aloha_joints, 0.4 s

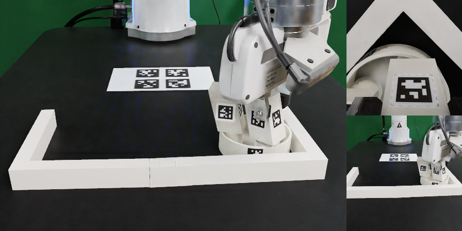R joints -18 42 28 -107 -31 142 -151, 624 100 84, 0 1 -100, 69 -73 0, 34. Camera 1094 -73 305, -89 8 -44, 10 100 -1
[-0.317, 0.733, 0.493, -1.860, -0.536, 2.479, -2.628, 0.43]

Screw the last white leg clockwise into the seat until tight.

[-0.186, 0.693, 0.355, -1.866, -0.393, 2.507, -1.931, 0.00]
